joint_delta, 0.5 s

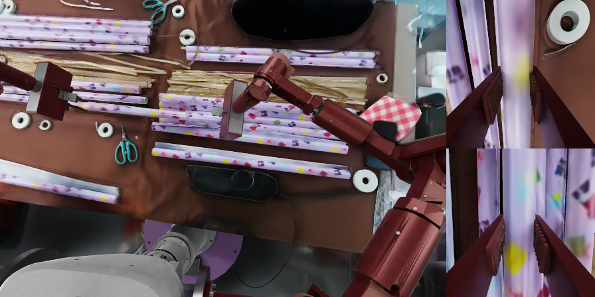R joints 3 56 4 -95 92 72 -29, 498 -150 66, 1 34 -94, 100 -3 0, 24. L joints -9 37 0 -104 -95 81 42, 516 363 69, -1 -18 -98, -100 4 0, 23. Base. Camera 291 -210 820, 14 6 -99, 8 -100 -5

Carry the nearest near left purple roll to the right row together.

R500460500488512501471495 L497534504499505495465495 B500500500
